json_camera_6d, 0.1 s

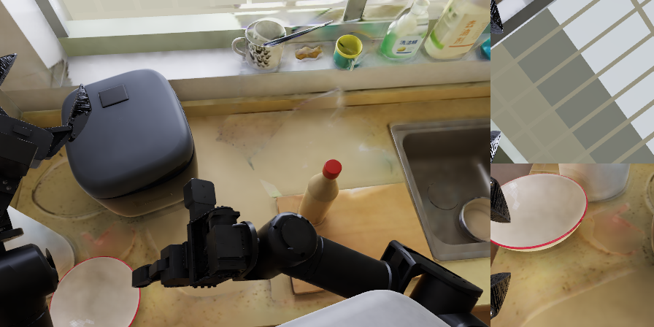R -178 232 673, -58 46 67, 80 19 57, 51. L -311 -155 560, 14 -91 40, 79 35 51, 92. Camera 821, 0 -48 -88
{"right": {"position": [-0.178, 0.232, 0.673], "rotation": [-0.129, -0.870, 0.477, 0.801, 0.192, 0.567], "gripper": 0.051}, "left": {"position": [-0.311, -0.155, 0.560], "rotation": [0.599, -0.239, -0.764, 0.788, 0.345, 0.510], "gripper": 0.092}}

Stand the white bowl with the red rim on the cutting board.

{"right": {"position": [-0.177, 0.235, 0.673], "rotation": [-0.137, -0.868, 0.477, 0.802, 0.186, 0.568], "gripper": 0.051}, "left": {"position": [-0.311, -0.155, 0.560], "rotation": [0.600, -0.239, -0.764, 0.788, 0.346, 0.510], "gripper": 0.092}}
